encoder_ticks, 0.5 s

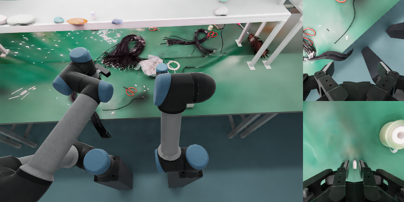R joints -179 -66 116 -140 -90 116, 524 -111 23, 1 0 -100, -90 43 -1, 21. L joints -204 -117 116 -90 -91 18, 330 243 320, 1 -2 -100, -67 -74 1, 85. Camera -182 -23 1049, 53 -1 -85, -4 -100 -1
9,1295,3369,453,1022,3369,21,-275,719,3366,1028,1014,2250,85

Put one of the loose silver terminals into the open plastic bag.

9,1297,3369,453,1022,3369,0,-275,719,3366,1028,1014,2250,85
